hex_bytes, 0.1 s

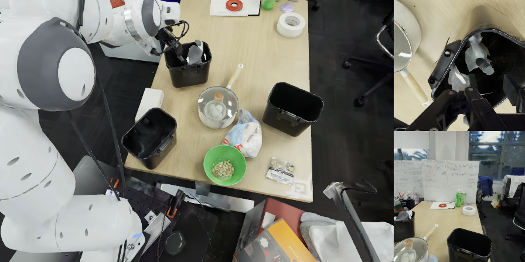R -88 676 682, 29 94 17, -64 6 77, 40. Camera 885, -1 90 44, 100 1 0

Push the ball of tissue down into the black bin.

80180184B7FC80381E8E0
